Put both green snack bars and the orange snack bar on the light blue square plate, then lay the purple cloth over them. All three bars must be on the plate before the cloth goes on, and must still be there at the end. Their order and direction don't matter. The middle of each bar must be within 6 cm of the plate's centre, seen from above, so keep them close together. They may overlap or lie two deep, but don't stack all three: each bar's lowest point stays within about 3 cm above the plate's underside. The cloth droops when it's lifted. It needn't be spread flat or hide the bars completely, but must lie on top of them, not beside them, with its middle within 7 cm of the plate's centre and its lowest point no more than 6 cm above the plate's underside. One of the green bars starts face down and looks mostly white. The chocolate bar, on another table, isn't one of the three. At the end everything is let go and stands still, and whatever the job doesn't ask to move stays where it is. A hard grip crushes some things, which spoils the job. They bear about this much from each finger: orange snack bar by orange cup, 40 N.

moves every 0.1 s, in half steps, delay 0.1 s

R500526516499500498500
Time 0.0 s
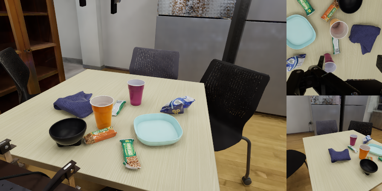C526 R470506380491597523405485529088e421416261

R501552530496498498500
R501552533
R503566544496498498500
R505570550496498498500
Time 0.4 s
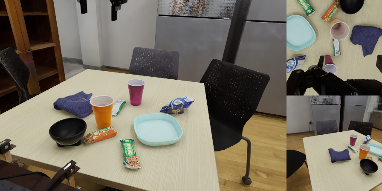C526 R470511382492597522405486529088e423415265

R506576557496496498500
R504560551
R505562556496496498495
R506564560496496498495
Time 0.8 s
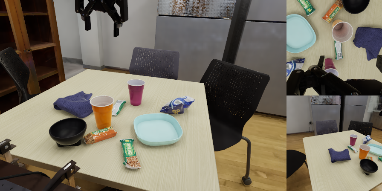C526 R470522387493598518405488528087e426414275

R505570566
R505558559
R506562560497496500500
R507566562
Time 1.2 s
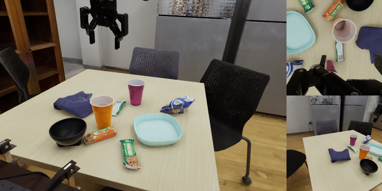C526 R470532393494599516404490528083e428415287

R507574567496496498500
R505560559
R506566560497496500500
R507568565497496500500
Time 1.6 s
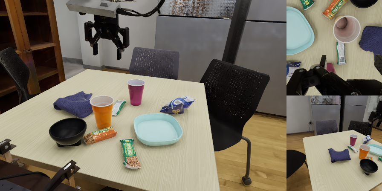C526 R471542399495599512404492527083e431418298

R508574569
R506562560499496498500
R504566561499496498495
R504570564497496500495
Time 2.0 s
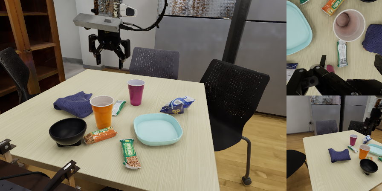C526 R471552405496599510404494526082e433422310

R505576569497496500500
R506562560
R506566563499496498500
R507570565499496498500
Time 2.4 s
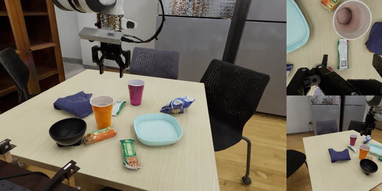C526 R472563411497600507403495524078e434428320

R505576569499496498500
R504564561
R506568563497498500500
R507572565
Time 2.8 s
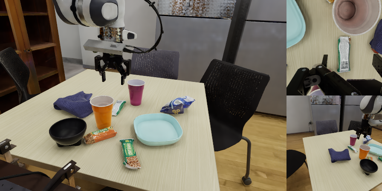C526 R472573417498600505402497522078e436435330

R505576569497500500500
R505564559
R503560557497500500500
R502552553
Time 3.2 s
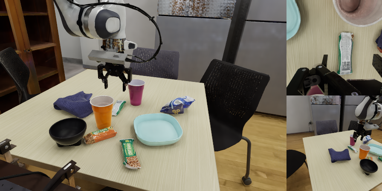C526 R473583423499600503402498520078e437444338

R501546548497502500500
R500540544
R499532537
R500524531497502500500
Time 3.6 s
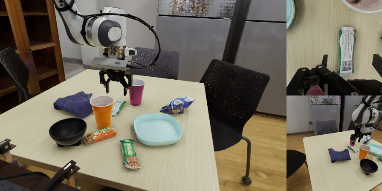C526 R473590428500600502402499520078e438451343

R500518526
R501514523
R499514521
R501514520496502501500
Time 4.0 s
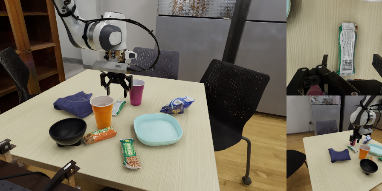C526 R473594431500600501402500519078e438455346

R498510517
R500506516
R499504514
R499502511
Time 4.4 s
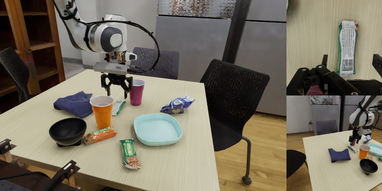C526 R473596432500600501402500519078e438457347

R500500510
R499498508
R499496508
R498496507
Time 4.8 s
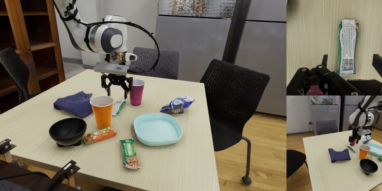C526 R473596433500600500402500519078e438458347

R499496506
R499496506
R500498503
hold
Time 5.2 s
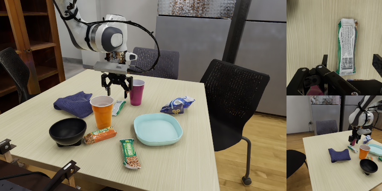C526 R473596433499600500402499520078e438458347

hold
hold
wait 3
R501526494
R500554490500502497500
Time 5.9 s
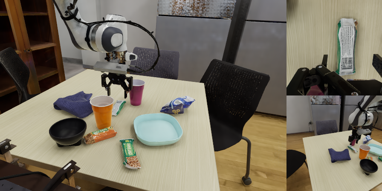C526 R473596433499600500402499520078e438459348

R500574490
R502586496
R503576503
R503560510
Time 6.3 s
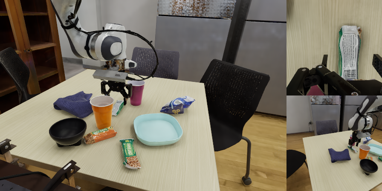C526 R473607430500600497402501521078e438464350

R503536513
R503516516
R502504514506502501500
R503498513
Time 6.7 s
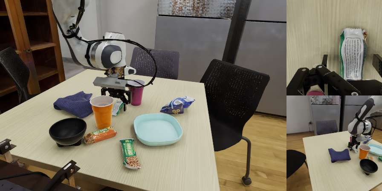C526 R473611431501600497402501521078e439468352

R502498509506502501460
R501500507504502502460
R501502504504500502460
R500502503504500502460
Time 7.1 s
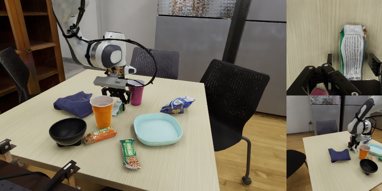C526 R473611432501600499402501521054e439468352

R501502502501500502460
R502502499501500502460
R499502498501500502462
R499502498501500502462
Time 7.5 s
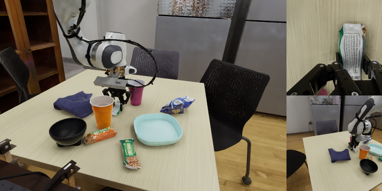C526 R473611432500600500402500522039e439468351

R497502497500500500462
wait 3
R497500497
R495468494
R491436489
R486412486
R482394481
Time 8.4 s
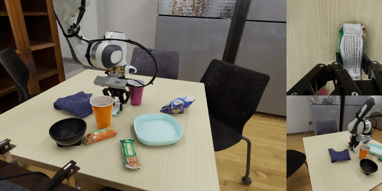C526 R473608433500600501402500522039e439466350

R484400477
R487416472
R491438471
R495458473494500499490
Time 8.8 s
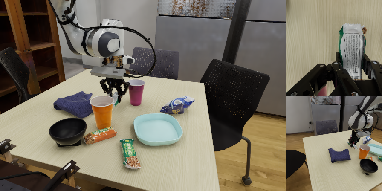C526 R470598433500600502402499521039e438459348

R499470477494500499490
R500476482
R500478484
R501476486
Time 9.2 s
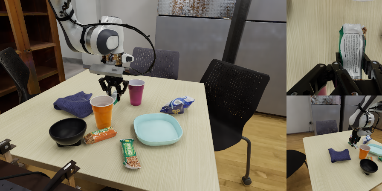C526 R470597431500600502402499522039e437456346

R503476487
R502478490
R501482492
R501490494
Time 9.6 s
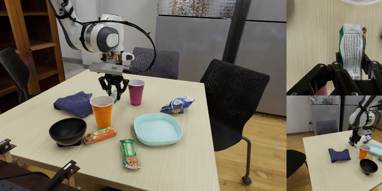C526 R470595430500600501402500522039e437455346

hold
R502504499
R501506502
R503506503
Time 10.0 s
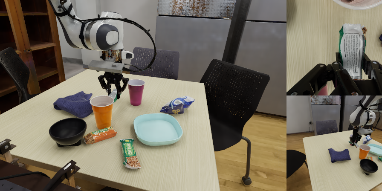C526 R470594429500600500402500522039e436454345

R503504503
R503504503
R503504503
R503504503
R503504503
R503504503
R501504504
R501504504
R502504506
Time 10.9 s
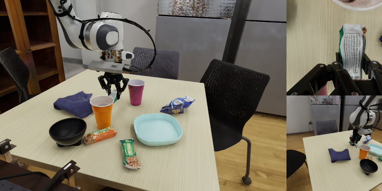C526 R470594429500600499402500521039e436454345

R502502506
R502500506
R502500506
R501500504
hold
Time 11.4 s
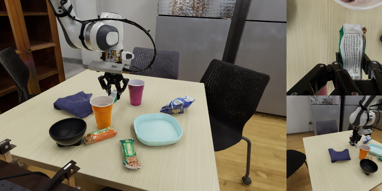C526 R470594429500600500402500521039e436454345

hold
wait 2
R500462500500496500490
R500424500500490500490
R499378498498486501490
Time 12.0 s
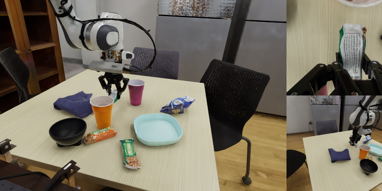C526 R471593431501600501402501520039e436452344

R497344490497482503490
R512356464497480503490
R527384439495480504490
R530426423495482504490
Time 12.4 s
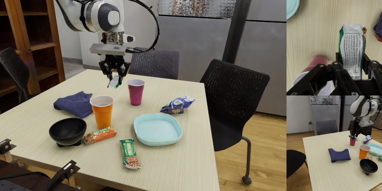C526 R473573432502600502401502514039e436445339

R537476410495482504490
R540510407497482505490
R544528406497482505490
R531524428498486504490
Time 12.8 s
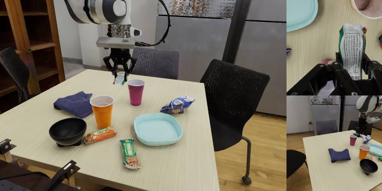C526 R480571423502600500400502509039e438440334

R531522430501486504490
R530522433503484503490
R536526428503482503490
R527518439501486504490
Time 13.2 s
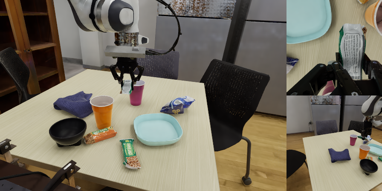C526 R488577414502600499400502504039e441440333

R530520439501486504490
R533524439504486505490
R537530432504484505490
R526526444504486505490
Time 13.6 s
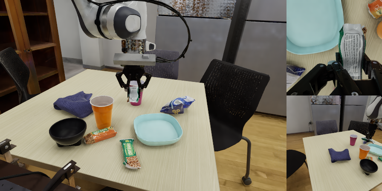C526 R495581406502600498400502499039e445440332

R528530443502486506490
R529532444502486506490
R535538439504484505490
R527530451504488505490
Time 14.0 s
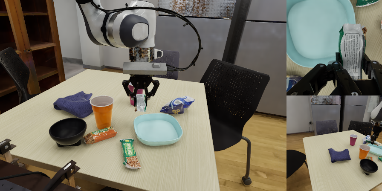C526 R502586398502600498400502493039e449441331

R523544455504488505490
R518556462504486505490
R515566464504484505490
R508554472504488505490
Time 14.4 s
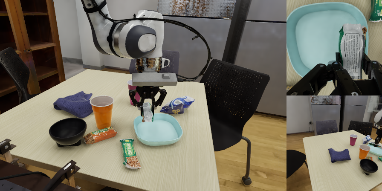C526 R508592391502600498401502489039e454444330

R503554482504492505490
R498548494504494505490
R494544502504494505490
R495540507504496505490
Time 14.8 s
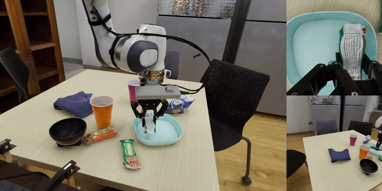C526 R509601387502600498401501486039e458449332

R495534507504496505490
R498528507505498503490
R498524507505498503490
R498520504505498503490
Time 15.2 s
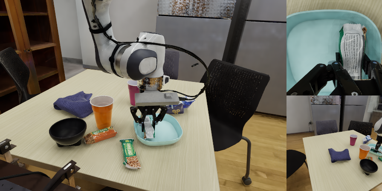C526 R509607387502600498401502485039e459452334

R497520505504498505490
R497520505504498505490
R497516505504498505490
R497510505504498505490
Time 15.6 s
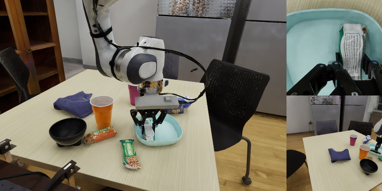C526 R509609387502600498401502485039e460454335

R495504504504498505490
R495504504504498505490
R494504502504498505490
R496504501504498505514
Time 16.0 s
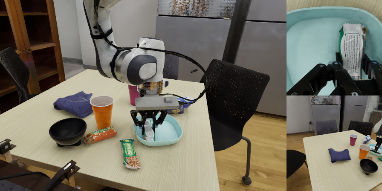C526 R509610388502600498401501485039e460455335

R496502501504498505512
R496502501503498503512
R497502500501500502505
hold
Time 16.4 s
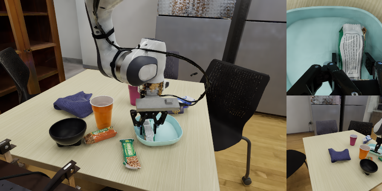C526 R509610387500600499401500484051e461455335

hold
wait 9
R499466498
R497436497
R482404468500498500500
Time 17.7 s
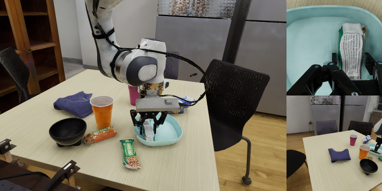C526 R509609388500600500401500484051e461454334

R462382435498496501500
R445404403497492503515
R434430386494492502515
R431458383494490502512
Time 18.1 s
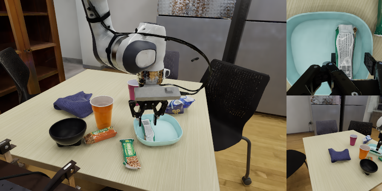C526 R507598384500600502401501483058e457445329

R449476407496492501500
R456484419497492500512
R465488430499494498512
R469488435499494498510
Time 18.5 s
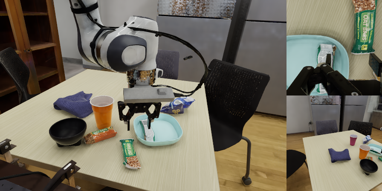C526 R499595372499600500402499480073e454438323

R473488442500494500500
R478486451
R481486458
R482486466
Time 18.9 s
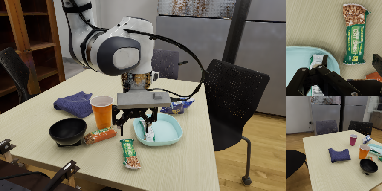C526 R496595365499600499402499479078e453436321

R481488471502494499500
R480488473
R480490473
R484488477
